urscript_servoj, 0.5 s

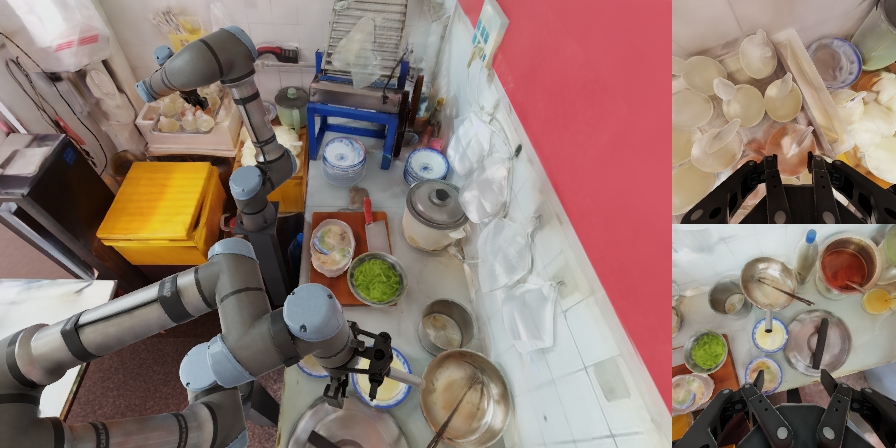R joints -68 -59 -113 -89 83 36, 350 -347 350, 20 -5 -98, -26 -96 0, 87. L joints 50 -107 -103 -56 76 74, -309 837 128, 12 23 -97, 90 -43 1, 41. Camera 321 -504 1091, 0 58 -81, 100 1 0
servoj([-1.1952, -1.0230, -1.9649, -1.5528, 1.4513, 0.6230]) # right
rq_move(2) # right
servoj([0.8643, -1.8682, -1.8004, -0.9768, 1.3184, 1.2876]) # left
rq_move(135) # left

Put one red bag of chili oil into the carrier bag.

rq_move(1) # right
servoj([0.8366, -1.5761, -1.8689, -1.1860, 1.3405, 1.2065]) # left
rq_move(253) # left
